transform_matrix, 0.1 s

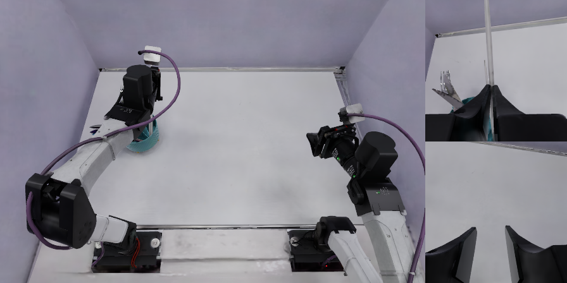R 265 -264 244, 93 26 -26, 27 -96 -1, 36. L 446 233 262, 95 5 -30, 1 -99 -16, 5. Camera -110 43 857, 50 -1 -87, -1 -100 0
right matrix: 0.257 0.272 0.928 0.265 0.067 -0.962 0.263 -0.264 0.964 -0.006 -0.265 0.244; gripper: 0.036
left matrix: 0.307 0.007 0.952 0.446 -0.145 -0.988 0.054 0.233 0.941 -0.155 -0.302 0.262; gripper: 0.005

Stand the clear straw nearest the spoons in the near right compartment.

right matrix: 0.256 0.272 0.928 0.265 0.067 -0.962 0.264 -0.264 0.964 -0.005 -0.265 0.244
left matrix: 0.250 -0.029 0.968 0.441 -0.157 -0.988 0.011 0.235 0.955 -0.155 -0.252 0.270; gripper: 0.000
